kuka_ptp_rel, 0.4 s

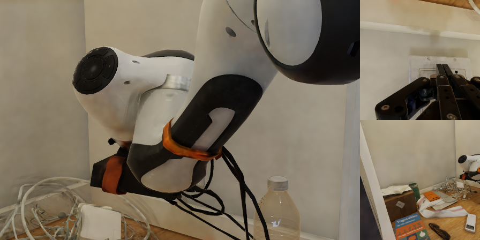R joints -12 65 -7 -57 -62 142 97, 834 -341 129, 35 -72 -60, 91 42 2, 4. Camera 106 330 428, 71 -67 -21, -69 -73 0

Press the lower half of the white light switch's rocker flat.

PTP_REL {A1 4.31, A2 -9.10, A3 0.16, A4 -8.68, A5 0.18, A6 -3.48, A7 1.30}
GRIP(61.5)
